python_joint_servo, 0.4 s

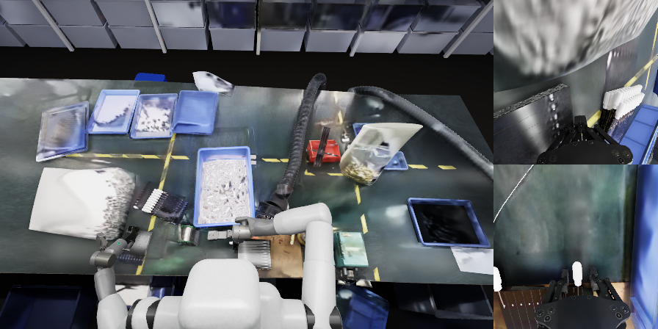R joints 81 11 -125 -96 75 46 -1, 274 29 20, 0 18 -98, 100 4 0, 33. L joints 24 32 -35 -80 -122 41 33, 335 534 23, 68 -9 -73, 73 -9 68, 0. Camera 79 -34 1234, 47 0 -88, 2 -100 0
right.servo_j([1.409, 0.192, -2.175, -1.675, 1.314, 0.801, -0.024])
right.gripper.move(0.033)
left.servo_j([0.423, 0.562, -0.608, -1.404, -2.122, 0.713, 0.571])
left.gripper.move(0.000)

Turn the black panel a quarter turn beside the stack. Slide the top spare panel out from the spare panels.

right.servo_j([1.409, 0.190, -2.175, -1.675, 1.314, 0.801, -0.024])
right.gripper.move(0.000)
left.servo_j([0.483, 0.550, -0.641, -1.424, -2.120, 0.732, 0.540])
